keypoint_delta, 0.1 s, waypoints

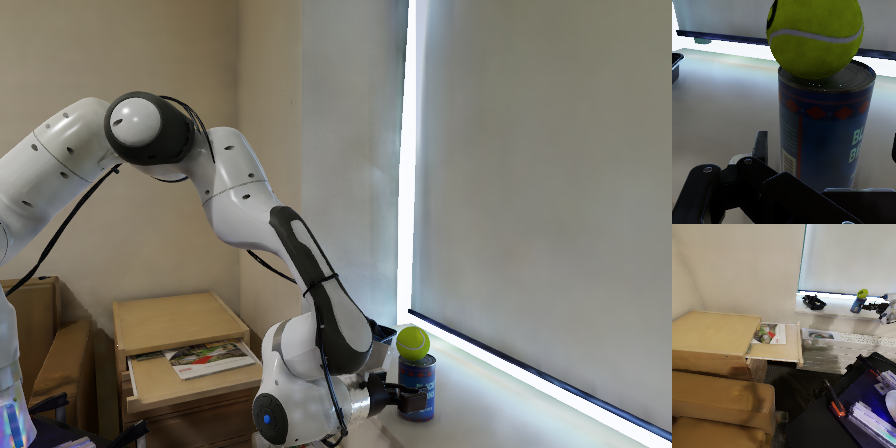R 135 409 852, 65 20 73, 75 1 -67, 90. Camera 529, 0 12 99, 100 -1 0

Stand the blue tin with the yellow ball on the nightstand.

R533513532498506500498506500
